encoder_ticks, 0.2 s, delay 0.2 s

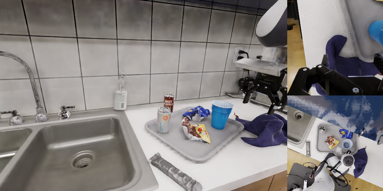R joints -31 -1 10 -152 5 155 63, 414 -159 273, 8 1 -100, 100 -2 8, 86. Camera 99 401 473, 90 -32 -31, -33 -94 2
1695,2033,2157,318,2103,3810,2762,86

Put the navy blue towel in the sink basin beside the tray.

1679,2091,2143,322,2030,3816,2832,87
